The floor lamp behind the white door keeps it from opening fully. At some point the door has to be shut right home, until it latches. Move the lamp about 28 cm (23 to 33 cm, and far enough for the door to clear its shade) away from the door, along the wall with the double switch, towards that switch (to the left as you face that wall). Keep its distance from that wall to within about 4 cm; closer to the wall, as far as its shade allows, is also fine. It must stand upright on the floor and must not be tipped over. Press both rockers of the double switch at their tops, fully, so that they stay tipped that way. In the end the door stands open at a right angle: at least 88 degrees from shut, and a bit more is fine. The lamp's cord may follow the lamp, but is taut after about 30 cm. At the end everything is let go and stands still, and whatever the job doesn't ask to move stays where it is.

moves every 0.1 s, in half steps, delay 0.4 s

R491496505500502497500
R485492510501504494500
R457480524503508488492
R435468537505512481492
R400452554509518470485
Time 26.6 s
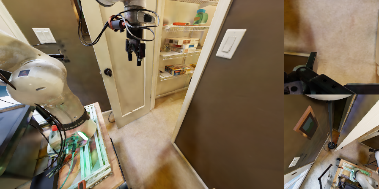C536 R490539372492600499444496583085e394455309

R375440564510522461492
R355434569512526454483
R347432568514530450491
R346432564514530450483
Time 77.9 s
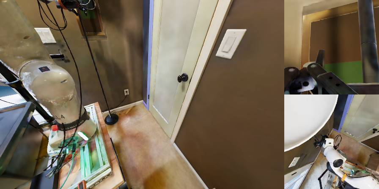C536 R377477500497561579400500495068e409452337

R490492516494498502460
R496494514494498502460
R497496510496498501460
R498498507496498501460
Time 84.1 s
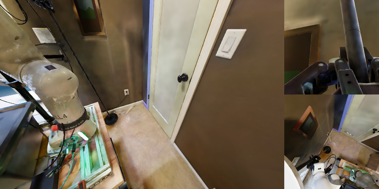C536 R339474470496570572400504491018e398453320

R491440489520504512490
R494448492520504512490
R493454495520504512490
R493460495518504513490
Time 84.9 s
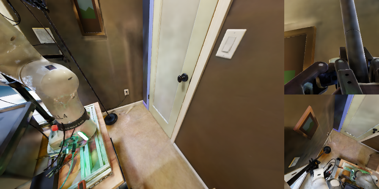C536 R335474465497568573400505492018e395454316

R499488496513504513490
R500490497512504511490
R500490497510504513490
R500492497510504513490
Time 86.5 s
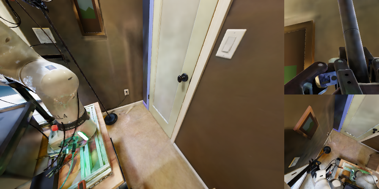C536 R335473464496562578400501494019e393455311

R497486502
R497476502
R497468502
R495462504
R494462502
R494462502
R496462501
R494462499
R494462499
R494462499
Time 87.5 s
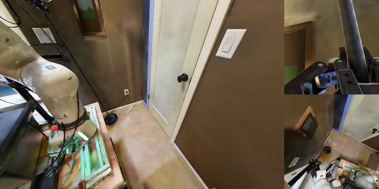C536 R335473464496562578400500494020e393455310

R493462501
R491462502
R491464502506496501490
R492464503506496501490
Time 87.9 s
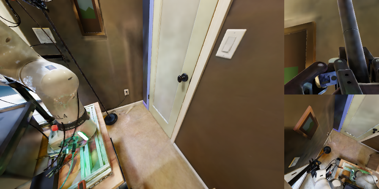C536 R335473464496563577400500495020e393455311

R494464502507496499490
R494464502507496499490
R494464502507496499490
R497466502507498499490
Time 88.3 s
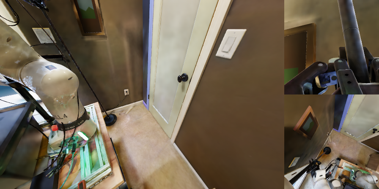C536 R335473464496565576400499495019e393455312

R498466504509498498490
R500466503509498498490
R500466503509498498490
R501468504509498498490
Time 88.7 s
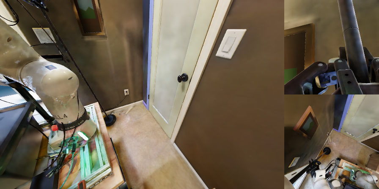C536 R334472464495565576400499495019e394455312

R502468503509498498490
R502468503509498498490
R502468503509498498490
R502468503509498498490
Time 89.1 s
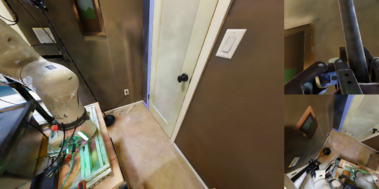C536 R334472464495565576400498494019e394454312

R502468503509498498490
R502468503509498498490
R502470503508498497490
R502470503508498497490
R502472503508498497490
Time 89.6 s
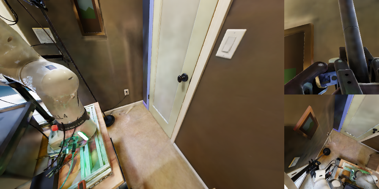C536 R334472464495565576400498494019e394454312

R502472503508498497490
R505472503508498497490
R505472503508498497490
R505472503508498497490
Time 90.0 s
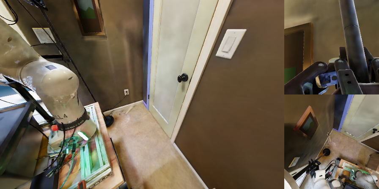C536 R334472464494565576400498494019e394454312

R505474503508498497490
R505474503508498497490
R505474503508498497490
R505474503508498497490
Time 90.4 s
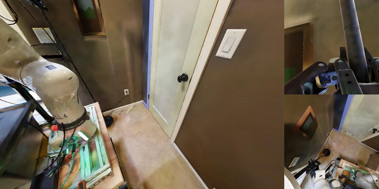C536 R334472464494565576400498494019e394454312

R505474503508500497490
R504474502508500497490
R504474502508500497490
R504474502508500497490
R505476503508500497490
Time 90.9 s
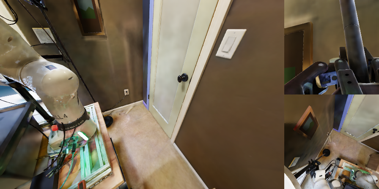C536 R334471464494565576400498494019e394454312

R505476503508500497490
R505476503508500497490
R505476503508500497490
R505476503508500497490
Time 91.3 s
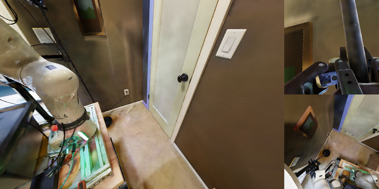C536 R334471464494564576400498494018e394454312

R504476505508500497490
R502476506508500497490
R501476507508500497490
R499476508508500497490
R497476510508500497490
R497476512508500497490
R497476515508500497490
R498476517508500497490
R499476518508500497490
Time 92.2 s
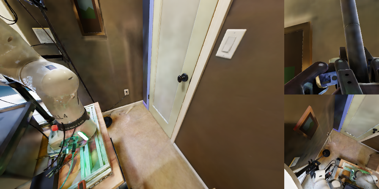C536 R333471464494564576400498494018e394454312

R498476520508500497490
R499482518508502497490
R501488517508502497490
R504494515508502497490
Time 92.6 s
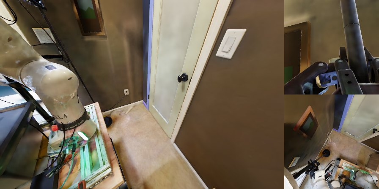C536 R332471464494564576400498493019e394454313

R504502515508502497490
R504506515508502497490
R504512515508502497490
R506512513508502497490
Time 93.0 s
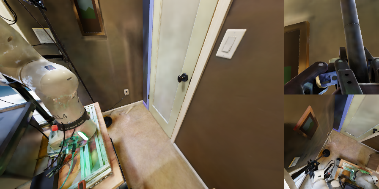C536 R332471465493564576400498493019e393454314

R506512513508502497490
R506512513506502498490
R507512512506502498490
R507512512506502498490
R507512512506502498490
R506512511505502496490
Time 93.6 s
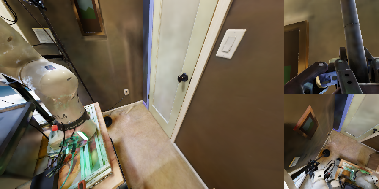C536 R331471465493564576400498493019e393454314

R505514506
R503516500
R500516497
R502516496
R502516496
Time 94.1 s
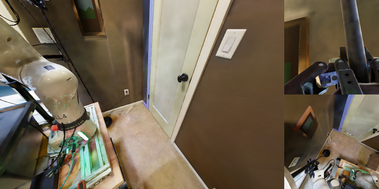C536 R332471466493562578400499493018e393454314

R503516495
R505516496
R505516496
R505516496
R503516498
R503516498
R503516498
